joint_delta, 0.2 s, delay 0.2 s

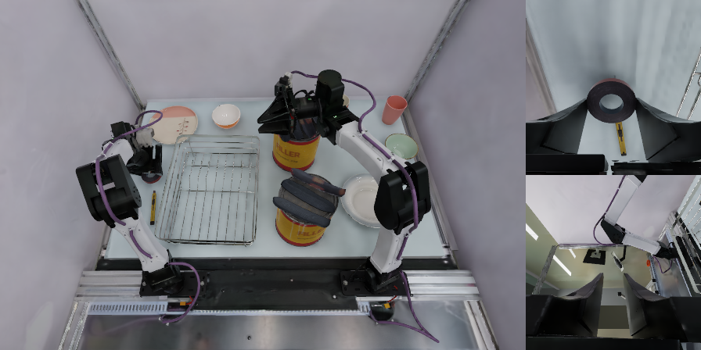R joints 24 106 92 14 -75 91, 323 26 383, -15 99 0, -3 -1 -100, 31. L joints 21 113 78 -33 8 20, 391 446 46, 40 0 -92, 0 -100 1, 71. Camera -176 11 953, 52 2 -86, 0 -100 -2

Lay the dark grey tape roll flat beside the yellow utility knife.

R500500500500500500499 L501502485515501501485
